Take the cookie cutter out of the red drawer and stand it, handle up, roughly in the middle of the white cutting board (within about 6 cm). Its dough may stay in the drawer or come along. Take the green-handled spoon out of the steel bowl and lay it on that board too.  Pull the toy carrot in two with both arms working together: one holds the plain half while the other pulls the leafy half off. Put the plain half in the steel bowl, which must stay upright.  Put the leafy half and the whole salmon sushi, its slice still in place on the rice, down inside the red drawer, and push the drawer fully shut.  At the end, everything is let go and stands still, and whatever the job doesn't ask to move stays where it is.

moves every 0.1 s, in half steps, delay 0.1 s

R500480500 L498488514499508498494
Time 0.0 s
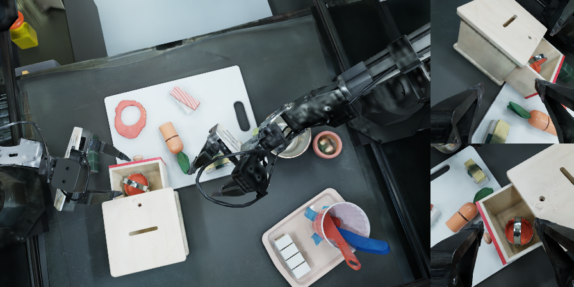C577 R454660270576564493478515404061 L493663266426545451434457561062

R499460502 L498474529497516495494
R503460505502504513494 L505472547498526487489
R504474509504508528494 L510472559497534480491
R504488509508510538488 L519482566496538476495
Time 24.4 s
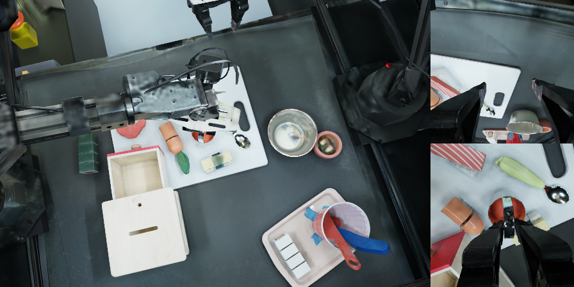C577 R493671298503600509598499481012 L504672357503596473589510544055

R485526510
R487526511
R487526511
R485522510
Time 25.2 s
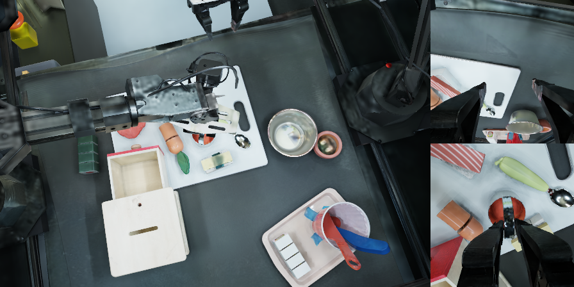C577 R493675298503600509598499481012 L504672357503596473589510544055

R487510511501496504520
R488510507499498504514
R493506504
R496502501
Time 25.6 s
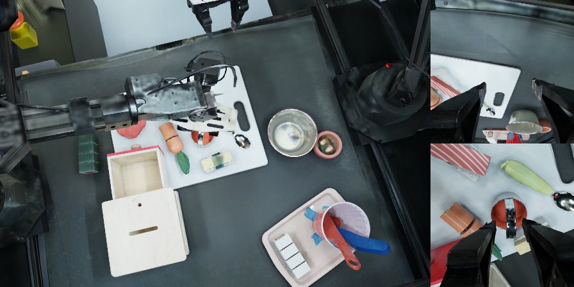C577 R491676300501600509599500483031 L504672357503596473589510544055

R499502498
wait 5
R500476500
R500454500
R500444508501490498500
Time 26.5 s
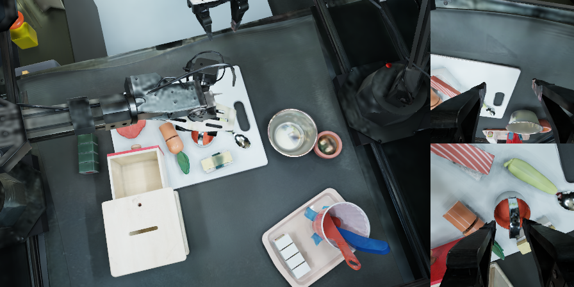C577 R490675299499600508599503483031 L504672357503596473589510544055

R501438519502482492500
R500448529503468490500
R500460531503458488500
R496470534501454488500
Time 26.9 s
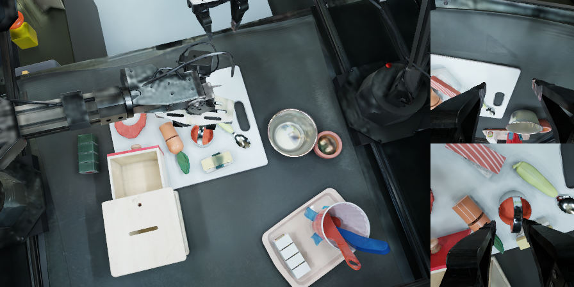C577 R489671302498600507600502499031 L504672357503596473589510544055

R496476534501454490500
R494480536501454490500
R492486535500454492500
R493488531500454492500
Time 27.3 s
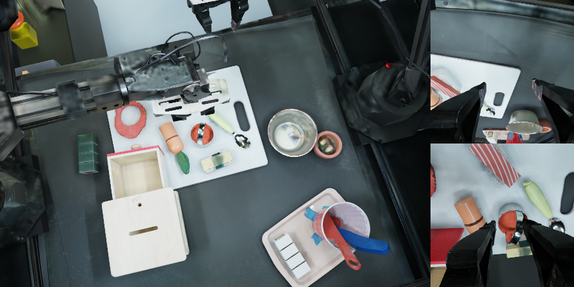C577 R487671307499600507596499528031 L504672357503596473589510544055

R491490533502454492500
R491492533502454492500
R486496534500454494500
R487496532500454494500
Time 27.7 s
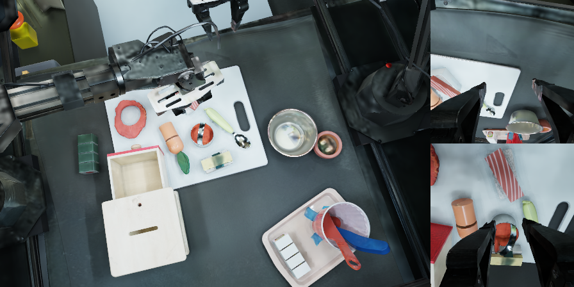C577 R485671312500600507584497554031 L504672357503596473589510544055

R487496532500458494500
R492498523501470496500
R493498517501476496500
R494498515501476496500
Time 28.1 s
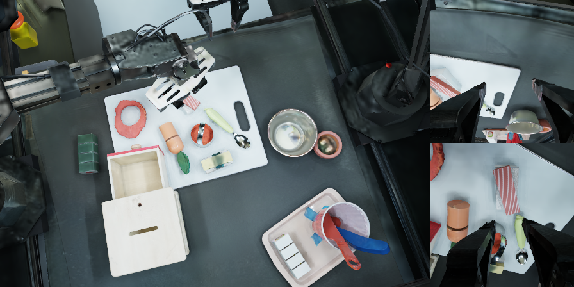C577 R484672317500600507571495570031 L504672357503596473589510544055

R493498517499476496500
R491498516499478498500
R493498517499478498500
R494500515499478498500
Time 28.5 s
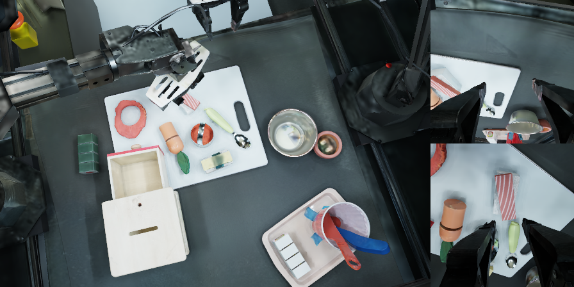C577 R483672319501600507561494579031 L504672357503596473589510544055

R498500508501486498500
R498500506501492498500
hold
hold
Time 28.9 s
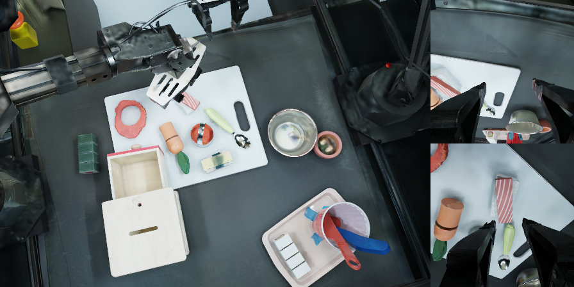C577 R482672320501600507557494582031 L504672357503596473589510544055

hold
hold
R497526503
R495556503
R495552503
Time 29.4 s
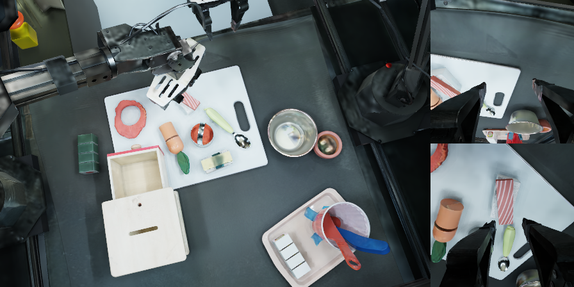C577 R482675320502600507556493583031 L504672357503596473589510544055

R498544501
R499536502
R498540501
R499540502
